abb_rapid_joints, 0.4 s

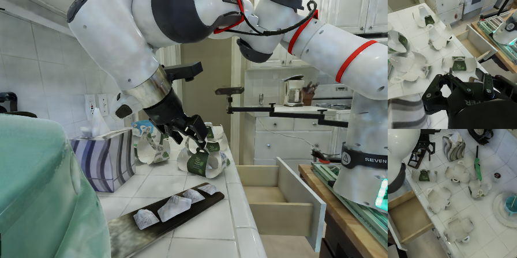R joints -36 55 78 -99 -59 64 -3, 489 89 313, -35 -55 -76, -85 53 1, 73. Camera 428 550 450, 11 -97 -21, -99 -11 -2
MoveAbsJ [-35.6,55.4,77.9,-98.9,-59.0,64.4,-3.5], vmax, fine, tool0;
g_MoveTo 73.0;

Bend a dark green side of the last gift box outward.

MoveAbsJ [-35.3,56.1,77.6,-98.9,-60.4,65.0,-3.9], vmax, fine, tool0;
g_MoveTo 72.9;
